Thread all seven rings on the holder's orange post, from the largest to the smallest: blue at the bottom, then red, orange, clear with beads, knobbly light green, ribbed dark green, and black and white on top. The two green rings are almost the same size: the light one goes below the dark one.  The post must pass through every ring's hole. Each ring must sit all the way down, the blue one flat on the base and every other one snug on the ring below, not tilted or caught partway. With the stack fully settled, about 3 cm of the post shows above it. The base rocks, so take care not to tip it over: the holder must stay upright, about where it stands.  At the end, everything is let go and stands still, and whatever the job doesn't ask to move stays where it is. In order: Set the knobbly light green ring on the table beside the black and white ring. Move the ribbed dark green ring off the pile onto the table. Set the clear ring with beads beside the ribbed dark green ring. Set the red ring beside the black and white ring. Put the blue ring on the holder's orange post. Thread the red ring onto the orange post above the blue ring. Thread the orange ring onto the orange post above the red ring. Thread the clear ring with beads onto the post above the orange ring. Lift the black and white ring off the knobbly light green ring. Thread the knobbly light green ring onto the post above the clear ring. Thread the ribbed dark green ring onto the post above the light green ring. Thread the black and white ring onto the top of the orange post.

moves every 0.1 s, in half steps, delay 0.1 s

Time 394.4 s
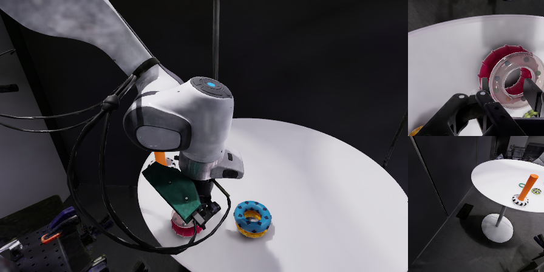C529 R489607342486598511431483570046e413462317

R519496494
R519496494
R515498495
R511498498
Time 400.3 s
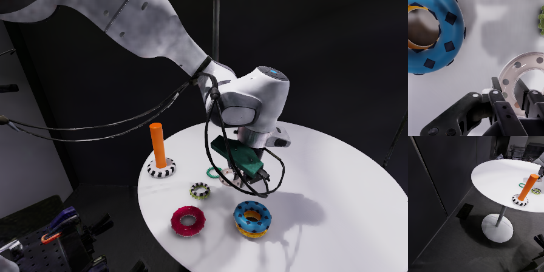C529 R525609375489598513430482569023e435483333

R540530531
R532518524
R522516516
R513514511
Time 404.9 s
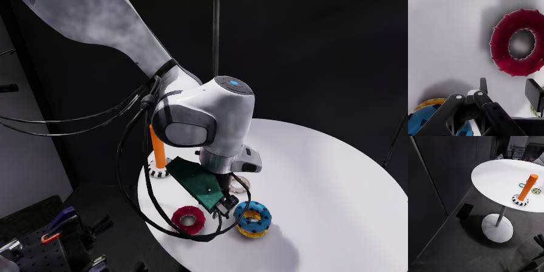C529 R499608347488599511431484571051e420466321

R463510468
R466506471
R468504476
R472502477
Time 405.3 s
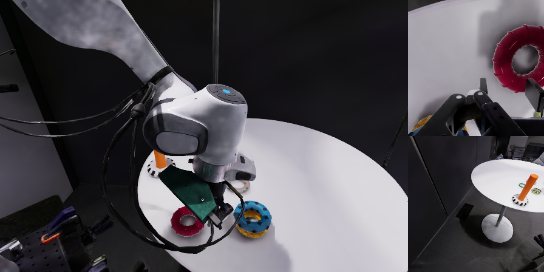C529 R496611344488599510431485570051e420466320

R471500479
R471500479
R474498482
R478494486
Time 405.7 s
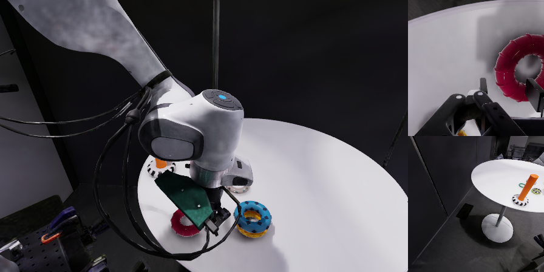C529 R495613342488599509431485570051e420466320

R481492489
R482490491
R484490492
R486490493
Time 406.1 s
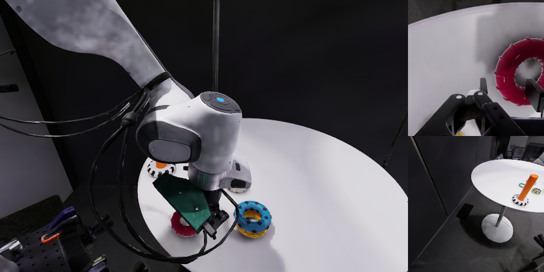C529 R493613342488599511431484570051e419466319

R489490494
R492494497
R497498501
hold
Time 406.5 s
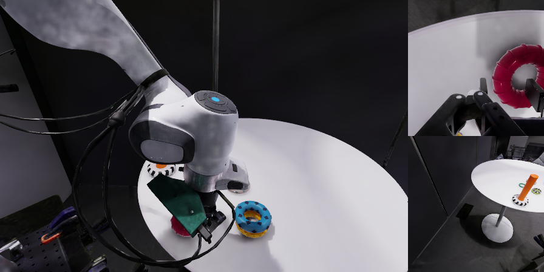C529 R492611340488599512431483570051e418464318

R501504504
R503504503
R504504501
R503504499
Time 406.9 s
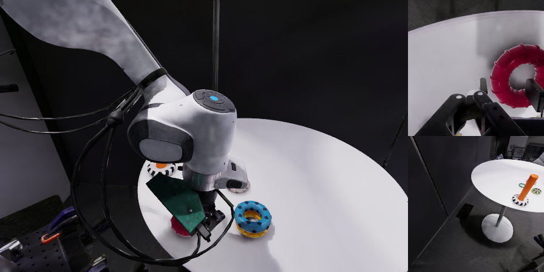C529 R492611341488599512430483570051e417464318

R503504499
R503504499
R502504501
R502504501
R504520506
R506536508
R503542510
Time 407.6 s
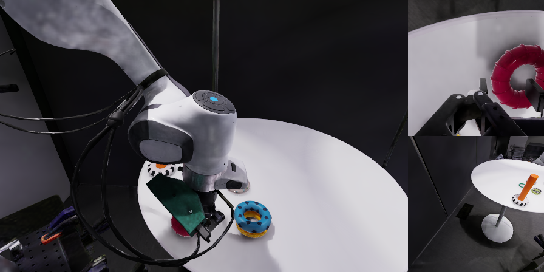C529 R492613341488599512431483570051e418465319

R503542510498500499500
R505532510
R506522513
R506512513
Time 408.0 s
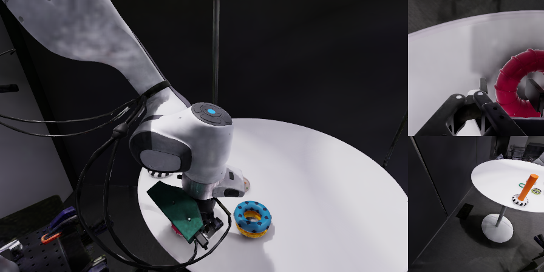C529 R491618341489599510431485571051e421467321

R507506511
R509502512
R509500512
R509500512
R507500511
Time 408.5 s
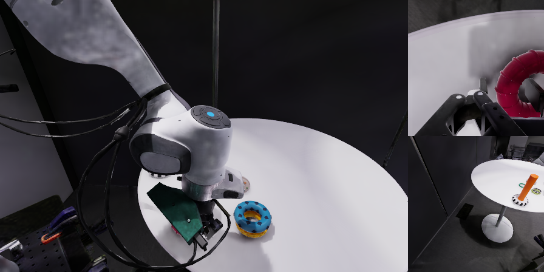C529 R491619341489599510431485571051e422467321

R506500508
R505502504
R504502499502498501460
R501500496502500501460
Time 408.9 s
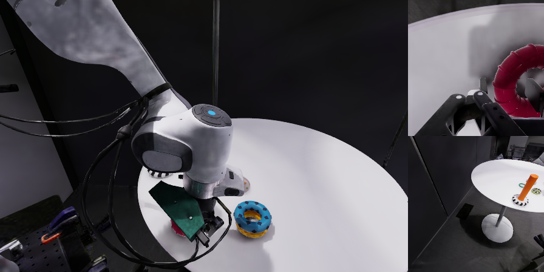C529 R492619343489599511431484570048e422468322

R501500496502500501460
R499498497500500500462
R497498501500500500470
R496498501500500500471
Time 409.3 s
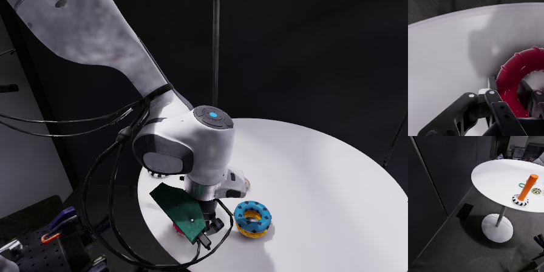C529 R492619342489599512431484570030e422468321

R496498501500500500471
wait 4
R496486501
R496474501
R504450529500508500490
R509426558499516502490
R513424583499520502490
R514430592497520501490
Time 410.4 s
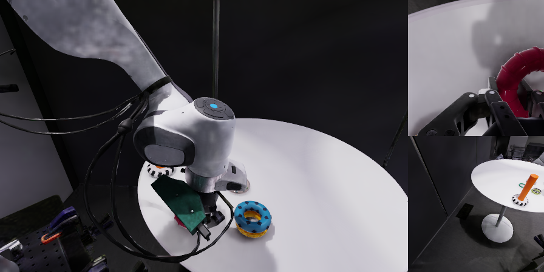C529 R494613349490599514434483574030e420466321

R515444590497520503490
R509464563495516502490
R512486555495514502490
R513500552495514502490
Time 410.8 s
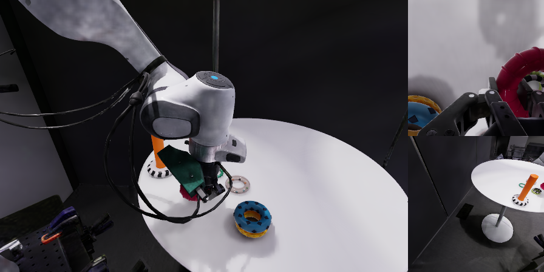C529 R496606362492599515440483578030e417465323

R514510550494512504490
R515514548494512504490
R515516541495510502490
R513514528495508502490
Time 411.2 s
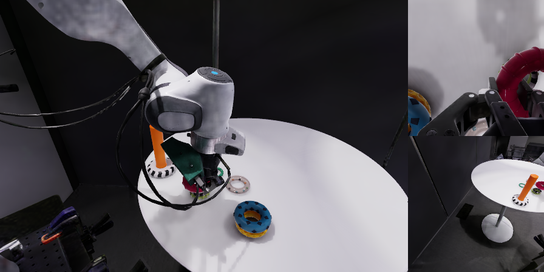C529 R497607369492599515444483581030e418467326

R511518517497506503490
R512520508497504503490
R509522505
R509518505
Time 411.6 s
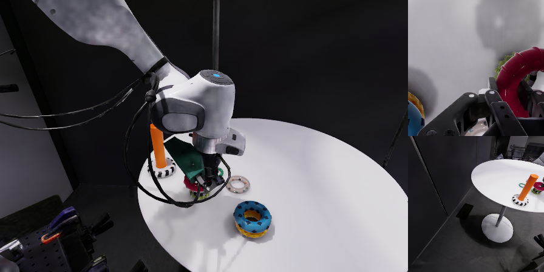C529 R497609370491599514445483582030e419468328

R509518505
R511518506
R511516506
R511514506
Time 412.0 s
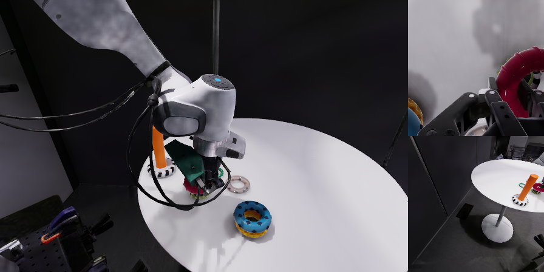C529 R497611370490599514445483582030e421469328

R513512507
R513510507
R513508505
R513506505
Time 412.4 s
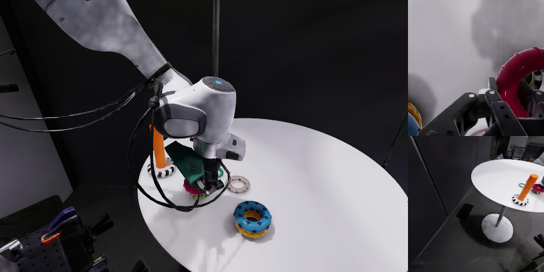C529 R496612370490599514446483582030e421470329

R513506505
R513506505
R513506505499502497515
R511506504499502497515
R508504503499502497515
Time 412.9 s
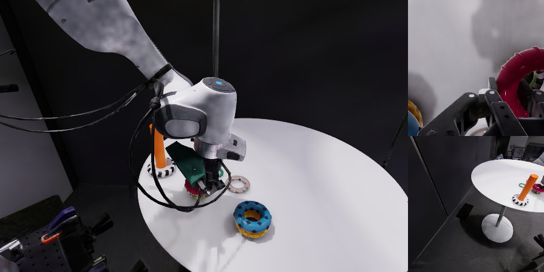C529 R498613370491599514446483582036e422470329

R503502503500502500509
hold
hold
hold
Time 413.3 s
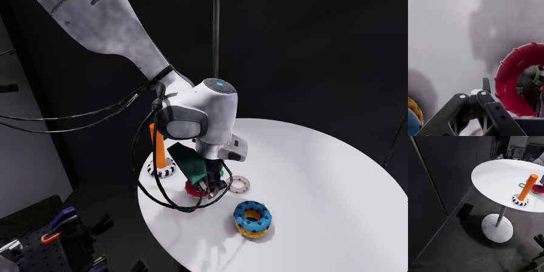C529 R498613371491599514446483583045e422471330

hold
hold
hold
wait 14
R502482494
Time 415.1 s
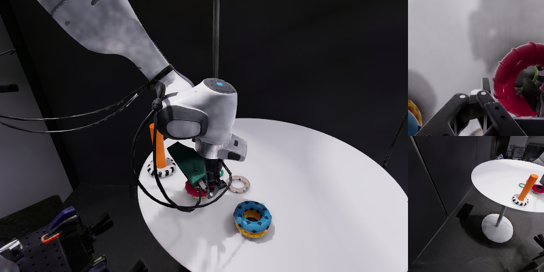C529 R498613371491599514447483583045e422470329

R503464492
R521452471509504503500
R536446451521506507500
R544450441526508509500
R555454430532506511500
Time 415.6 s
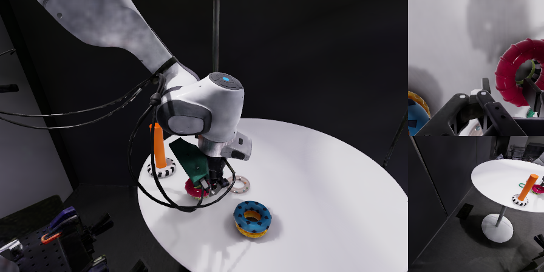C529 R500608368489597519450478584045e422469327

R561458430534506512500
R559462440533504510500
R564468444535504510500
R568476446534504512500
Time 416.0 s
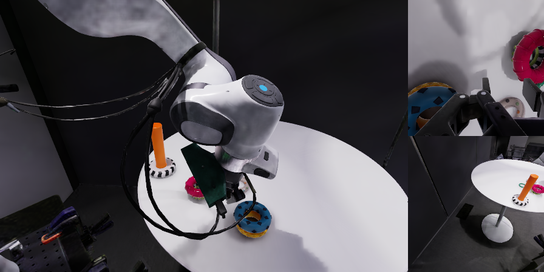C529 R508600357484592536457460581045e425469319

R568486448532504511500
R574496441531504513500
R577502438533504514500
R577506440531504513500
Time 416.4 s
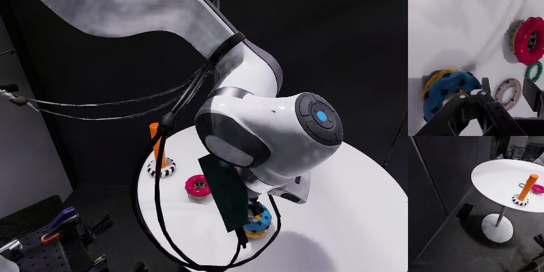C529 R515595349479583552464444575045e431472313

R582518438533504514500
R579526439533504516500
R577532445531504515500
R561532460522502510500
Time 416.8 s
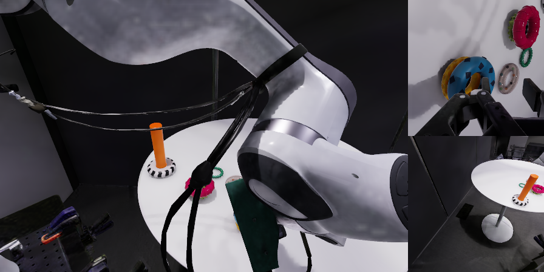C529 R525594339475570567474428565045e442482306

R549542475517500506500
R538546488514500503500
R532546494512498502500
R525542494512498502500
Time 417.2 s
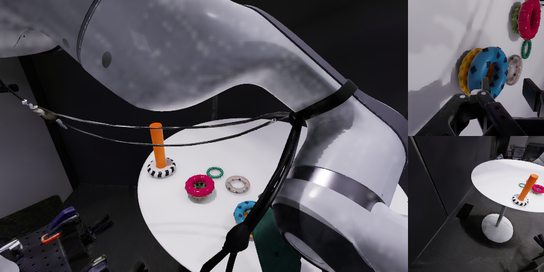C529 R530600336473564572477423560045e449491302

R522536491510500501500
R523532489510500501500
R521528488508500501500
R519526490508500501500
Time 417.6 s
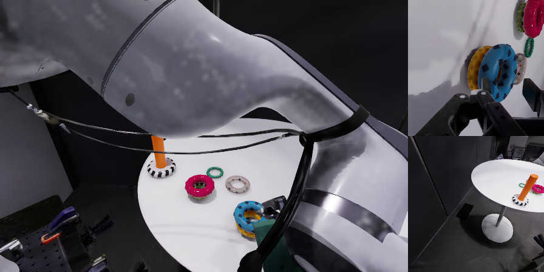C529 R532604335472561574479421557045e452497301

R518526492508500501500
R515524493508502501500
R515518493507502498500
R513514494
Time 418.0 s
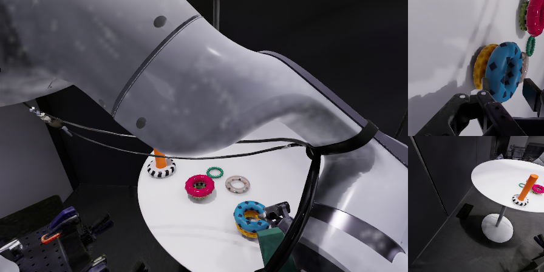C529 R533606334471560575480420556045e453500300

R510510495
R510508495
R508508494
R506508494
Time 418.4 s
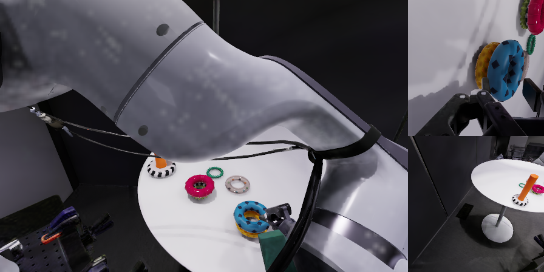C529 R534606334472559576479419555045e454501299

R504508495
R503506499
hold
hold
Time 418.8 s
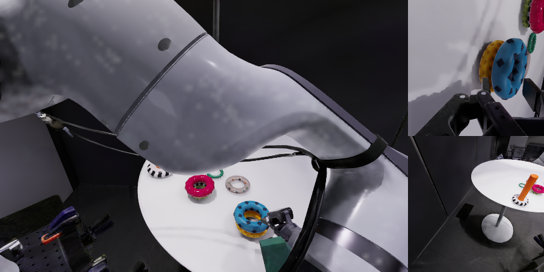C529 R534607333473558577479419554045e454502298

hold
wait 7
R493508508
R490514516
R488518521497498501500
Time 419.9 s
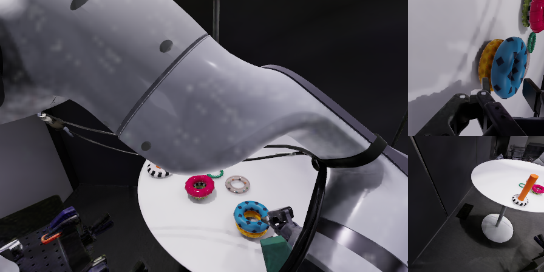C529 R534607334472558577479418554045e455503298

R488520521
R491522520
R492522516
R493522514496504501500
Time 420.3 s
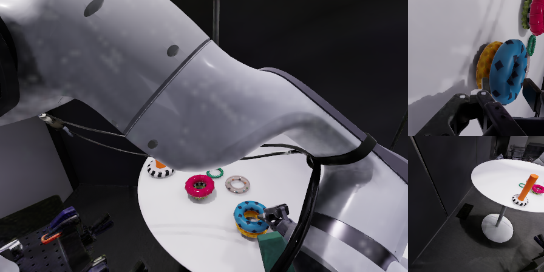C529 R533609337470557576479418553045e455503299

R495520513
R497520514
R497518514
R499514510
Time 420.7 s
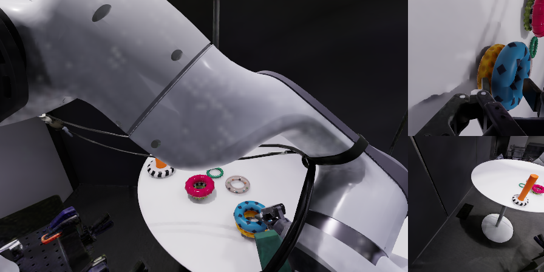C529 R532610339470558576479419554045e455503300

R499512508
R502510505
R502508505
R502508505
R502508505
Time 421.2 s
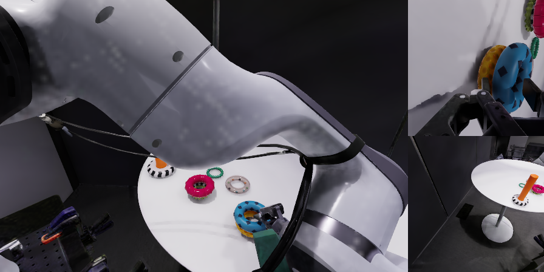C529 R532611339470558575479419554045e455503301

R501506504
hold
hold
R499494502
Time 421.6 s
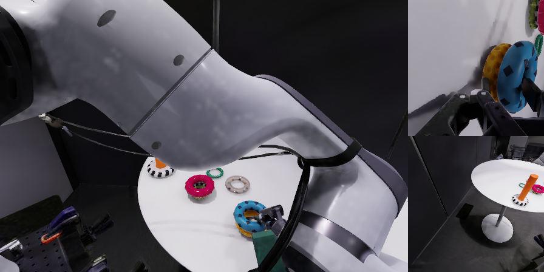C529 R532613340472559576480419555045e455503301

R497494501
R497494501
R499496502
R500496500
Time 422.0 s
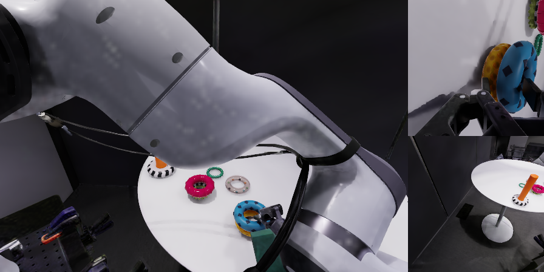C529 R532612340472559576480419555045e455503301

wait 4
R500502500
R501502503
hold
hold
R501502503500500500460
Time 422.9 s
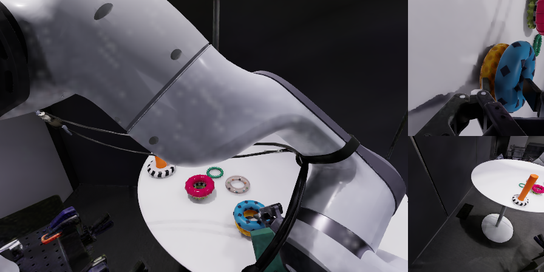C529 R532612340472559576480419555045e455502301

R501502503500500500460
R501502503500500500460
R499500502500500500467
R500504500500498500472
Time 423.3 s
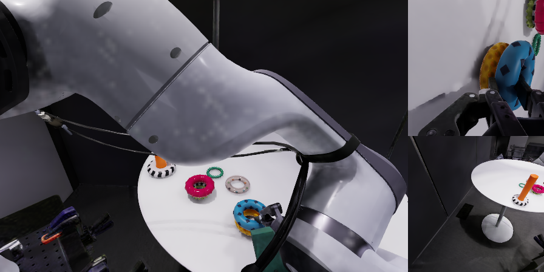C529 R532612340472559576480419555029e454502301

R498504499500498500472
R498504499500498500472
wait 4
R498492499
R498480499
R479452516502498501490
R460426530504498501490
R431402550505500504490
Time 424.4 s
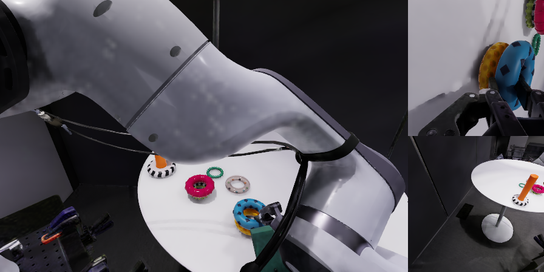C529 R531610342471559576479419555029e453499302

R412388562505500504490
R397384569508502503490
R392386572508504503490
R387394572506506502490
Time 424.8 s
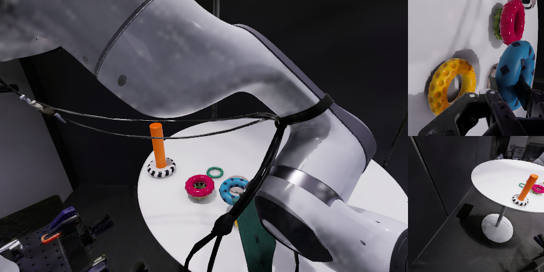C529 R519596353468555577479417551029e445487305

R388402570506506502490
R397414563504508501490
R408424556504508499490
R419432550504508499490
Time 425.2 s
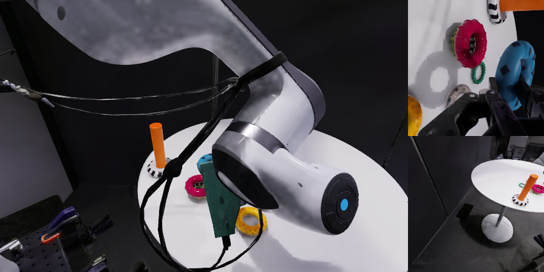C529 R504585364467552579480415548029e434475308

R424436547504508499490
R428440547504508499490
R430440547503508499490
R431442550503506499490
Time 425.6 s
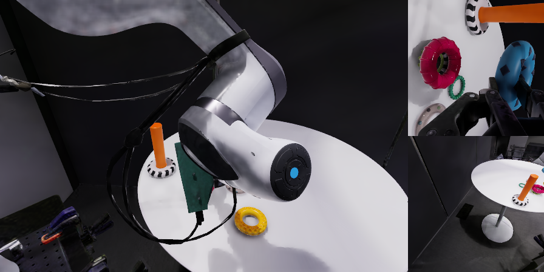C529 R493578372467550580481413546029e425468310

R431442552503506499490
R431442550504506499490
R431444552504508501490
R431446552504508501490
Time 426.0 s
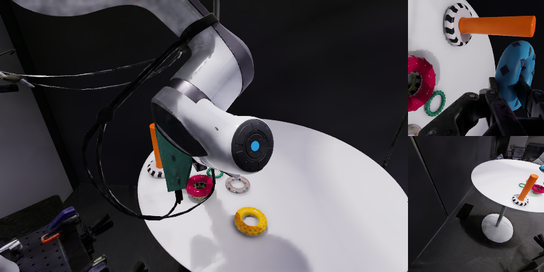C529 R483572381466548581482412544029e416462311

R431448550503508499490
R431452552503506499490
R432454552504506499490
R438458548504506499490
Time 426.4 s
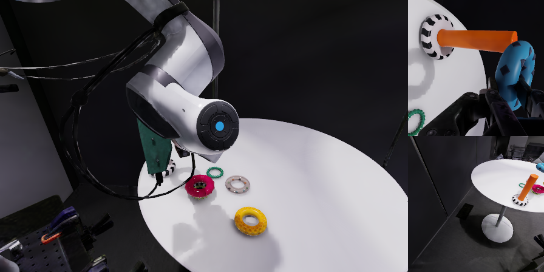C529 R473568389466547582483412543029e408459311

R453464536503506499490
R462476529503508499490
R472484524503508499490
R476488521503506499490
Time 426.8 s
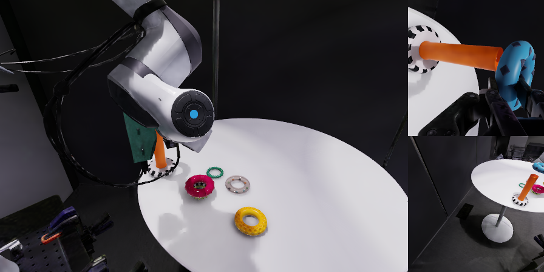C529 R464566395467545583483411542029e401457312

R481490519
R487490519
R490488516501506496490
R492486516503504497490
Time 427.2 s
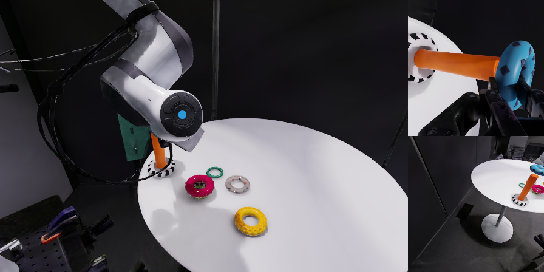C529 R460567398466545583484411543029e400457312

R493486514503504497490
R493486514503504497490
R496486511503504497490
R499484508504504495490
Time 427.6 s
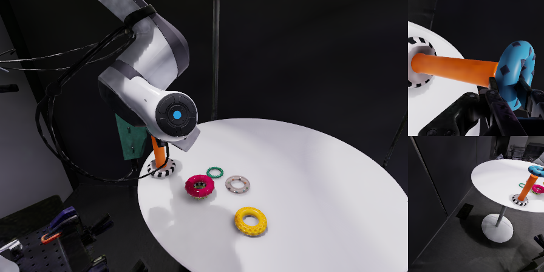C529 R458568400466545583485411543029e399457312

R504482506504504495490
R507482505502504494490
R508480503502504494490
R507480505504504495490
